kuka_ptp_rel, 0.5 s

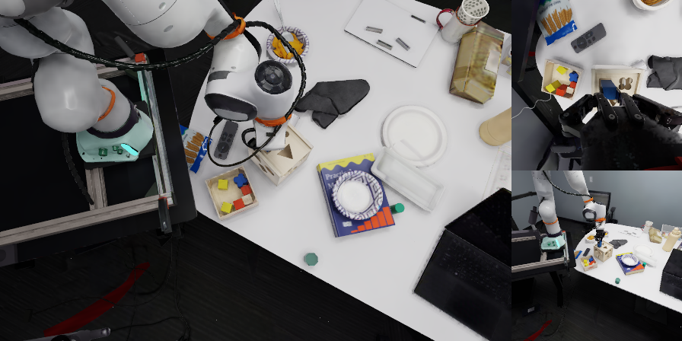R joints 0 6 -18 -154 5 161 37, 391 -137 184, 1 0 -100, 87 49 0, 30. Camera 287 -425 1054, 5 24 -97, 97 -23 0

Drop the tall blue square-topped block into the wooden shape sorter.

PTP_REL {A1 -0.38, A2 0.80, A3 0.51, A4 0.09, A5 0.73, A6 0.66, A7 -0.52}
GRIP(0.3)
